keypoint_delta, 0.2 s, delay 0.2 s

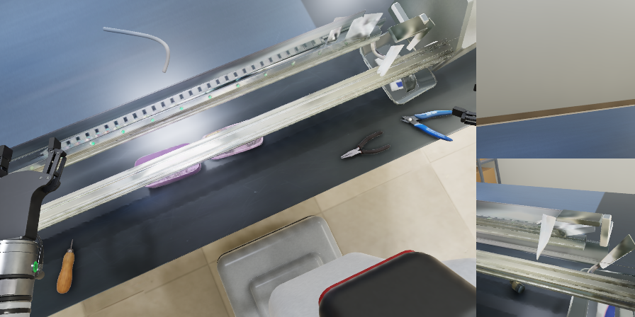R 459 560 231, -58 58 58, 71 2 70, 66. L -312 442 100, -17 28 95, 99 2 17, 66. Camera 716, 0 98 20, 100 0 0

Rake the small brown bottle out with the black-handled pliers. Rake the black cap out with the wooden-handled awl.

R498509506496506476481503490 L492518473505511495504511499
